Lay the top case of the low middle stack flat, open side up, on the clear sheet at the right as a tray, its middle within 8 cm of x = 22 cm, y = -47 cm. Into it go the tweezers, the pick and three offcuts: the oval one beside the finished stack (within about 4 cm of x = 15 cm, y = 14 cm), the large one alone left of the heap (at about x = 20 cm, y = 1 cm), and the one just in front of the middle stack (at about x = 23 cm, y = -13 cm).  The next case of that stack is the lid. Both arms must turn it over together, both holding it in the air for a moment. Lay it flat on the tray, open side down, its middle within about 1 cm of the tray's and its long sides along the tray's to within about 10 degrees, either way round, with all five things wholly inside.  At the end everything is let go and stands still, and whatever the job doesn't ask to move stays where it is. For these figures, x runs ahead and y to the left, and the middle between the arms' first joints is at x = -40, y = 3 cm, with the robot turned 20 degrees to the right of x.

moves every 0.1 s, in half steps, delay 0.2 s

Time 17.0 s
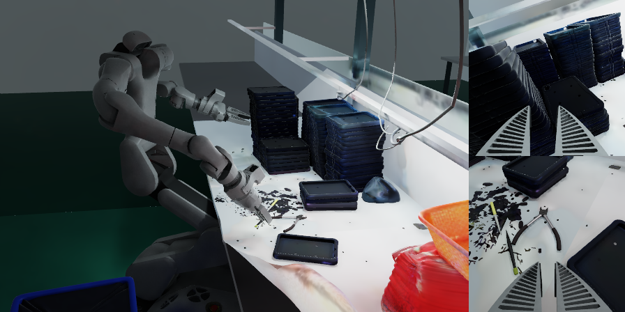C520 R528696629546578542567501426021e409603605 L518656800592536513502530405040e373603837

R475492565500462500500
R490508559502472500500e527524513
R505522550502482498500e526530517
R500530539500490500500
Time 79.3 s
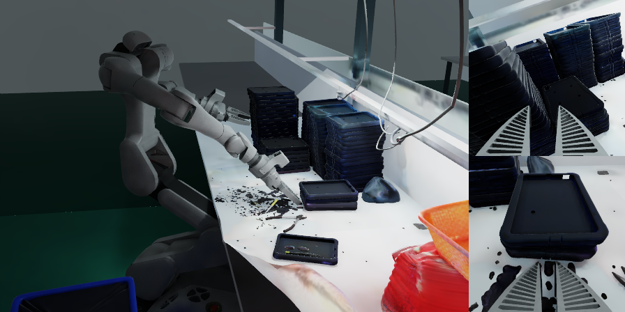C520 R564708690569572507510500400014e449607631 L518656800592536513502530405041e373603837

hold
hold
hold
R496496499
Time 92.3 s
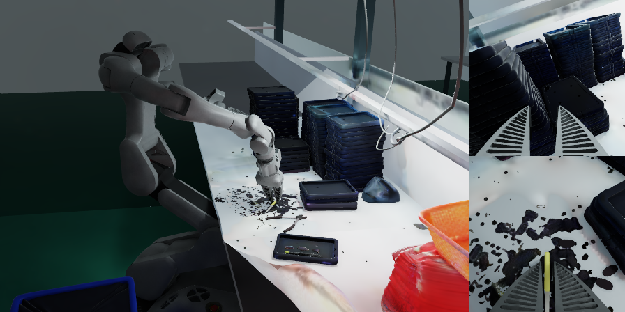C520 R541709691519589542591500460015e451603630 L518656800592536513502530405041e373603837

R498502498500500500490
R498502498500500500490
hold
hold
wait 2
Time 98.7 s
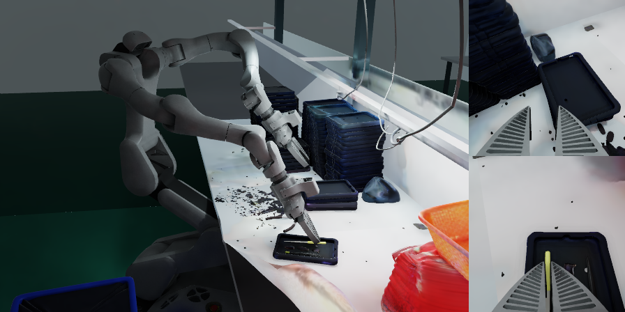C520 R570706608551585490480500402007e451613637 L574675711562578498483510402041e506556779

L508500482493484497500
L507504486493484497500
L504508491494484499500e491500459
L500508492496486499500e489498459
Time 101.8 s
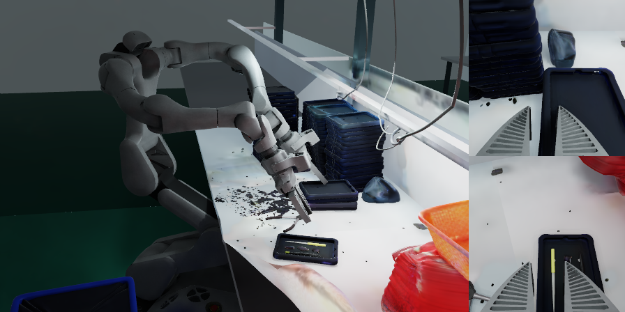C520 R562686613551586490480501402049e441609623 L592693709564577508513500401041e504571757

R492490502 L495502497500502500493
R492490500 L498502498
R492490502
R492490502
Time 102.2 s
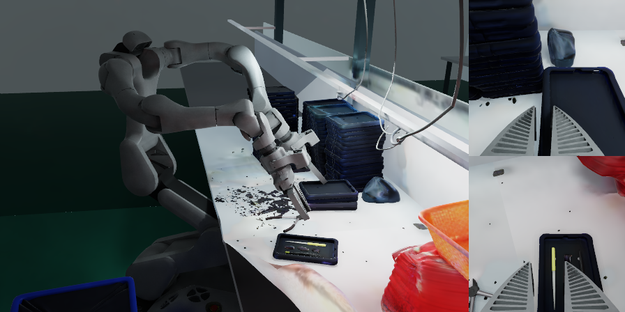C520 R561684614551586490480501402049e440609622 L592693708564577508512500401024e504571756

R494492499
R495496497 L498502500500500500475
R498498498 L498502500500500500475
R498496498 L500502500500500500488
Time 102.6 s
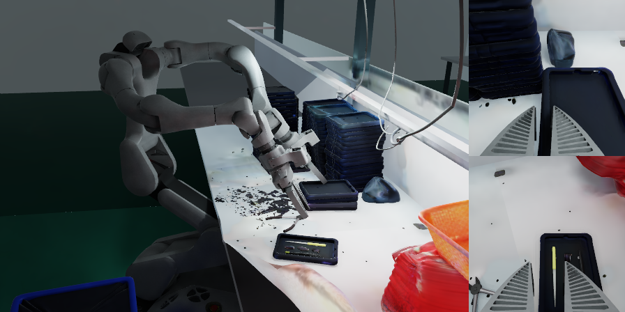C520 R560683614551586490480501402049e439609622 L592693708564576507512500401013e504571756

R498496498 L500500500500500500488
L498500500500500500488
hold
hold
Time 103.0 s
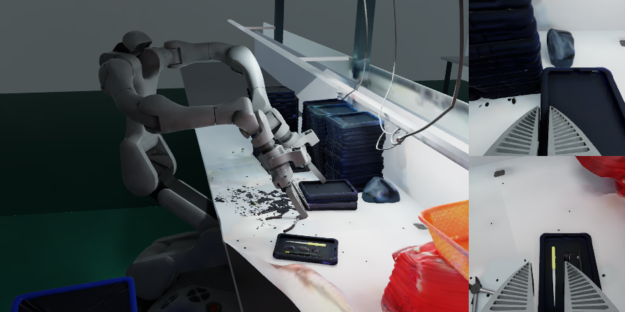C520 R560683614550586490480501402049e439609622 L592694708564576507512500401013e504571756

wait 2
R497494507501500496500 L496492499
R493486514505500493500 L493484497
R486478521508502488500 L489468496
R481470527511504485500 L489454496
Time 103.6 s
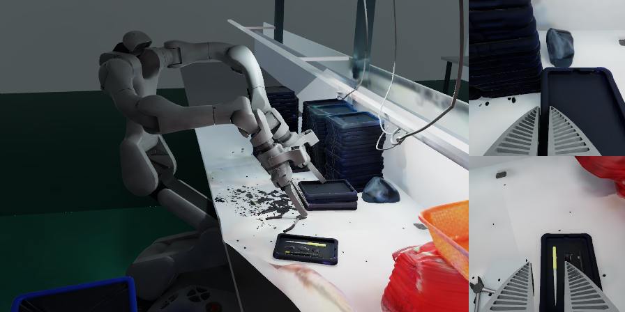C520 R559681616553585491480503402049e436610620 L591693708564577507511500401013e504570757

R477466534513504483500 L485444487492496500490
R473464535515504483500 L480440482488496501490
R471462537516502480500 L478442474480494502490
R471464535514504481500 L477448468476494503490
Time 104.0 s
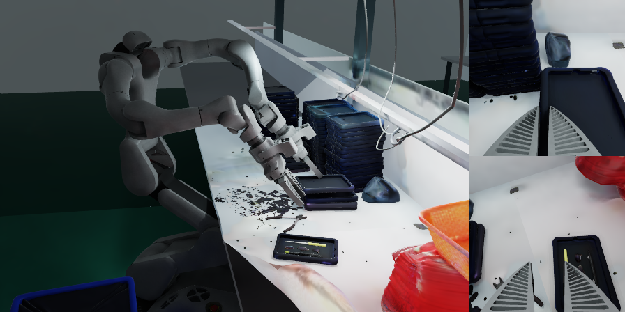C520 R556673622561579497479512403049e426612615 L587686706563577506512497401013e505565760

R470464541516504480500 L477456462470492504490
R470464541517502482500 L475462458466492505490
R470464541517502482500 L477464458464492506490e511508563
R472462541516504480500e429508493 L477466460466492505490e511518563
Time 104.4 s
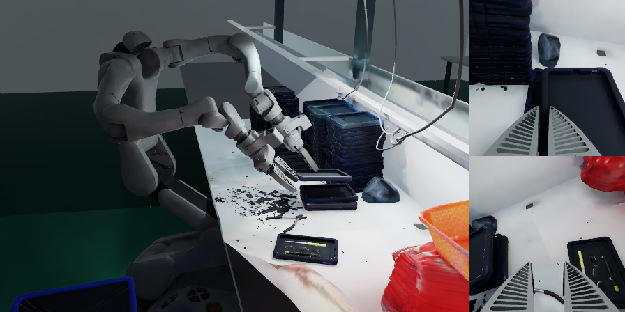C520 R552664631572569504480526406049e411614610 L581677699561579494516481403013e505560768

R472462543516504480500e430508497 L476474464466492505490
R467476548517502484500 L472476465466492505490
R467472548517502482500 L474472463467490507490
R472462543516502480500 L473474461467490507490e505544550
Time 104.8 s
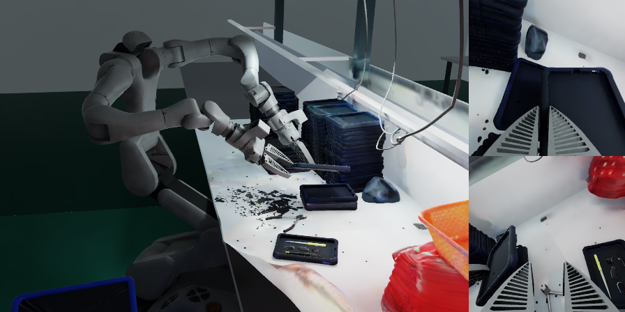C520 R547654639581557509483539410049e398614608 L575670689558578478521459411013e507562779

R470464543517502482500 L475474460466492505490e505556552
R475468538515502484500e450502507 L472492475471492508490
R481480527510502490500e466516511 L483496485481494506490
R479504527511502494500 L488490484484496503490
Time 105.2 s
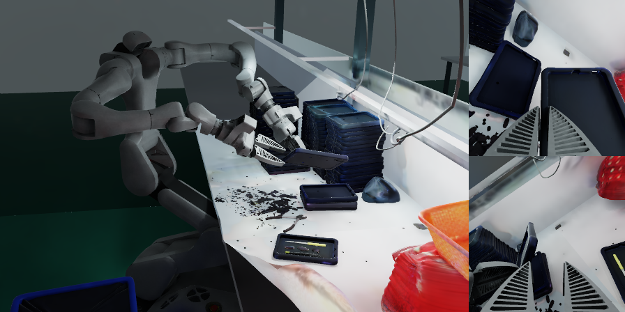C520 R543644647589544514488551415049e387611607 L570663680557573463528440425013e508569787

R483496526509500492500 L490488482484496501490e499542523
R488484521506500490500 L490490484486496503490e498546521
R491486514505500493500e482524512 L487508497491496504490
R494488511505500495500e487536517 L491504498493498504490
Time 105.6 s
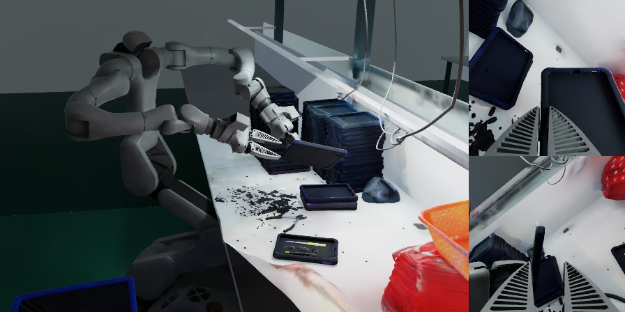C520 R539640653592537516491557418049e381612608 L567660675556569455531431434013e508575792

R488512513506502499500 L498492492492498502490
R492508510 L498492492494498501490
R495494507503500497500 L496496493494498501490e497524507
R499490504503500495500e492542522 L499494494494498499490e498528509
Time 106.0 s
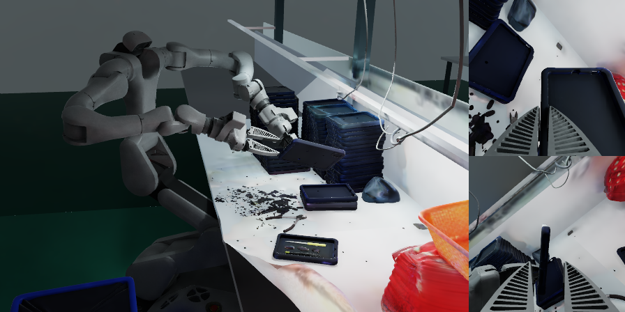C520 R538639655593534516492559420049e379617611 L565660675555568452533429437013e507579794

R497492507e492552528 L496504499496498501490
R492508510506502499500 L495502497497498503490
R495504507 L502494498
hold
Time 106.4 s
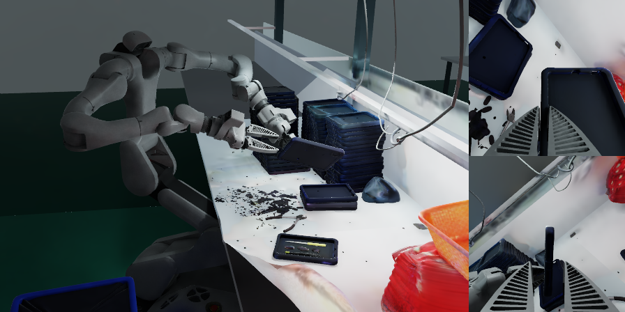C520 R538636656594531516494560420049e378621613 L564660673556567451534428440013e507582795

L502496500
L502496500
L504496499
hold
hold
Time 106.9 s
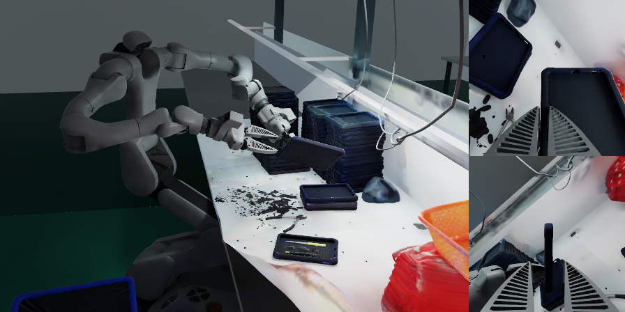C520 R537637656594531516494561421049e377623614 L564659673555567450534427441013e507582795

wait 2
R511504502
R519508502
R531504500
R535504499e538536516
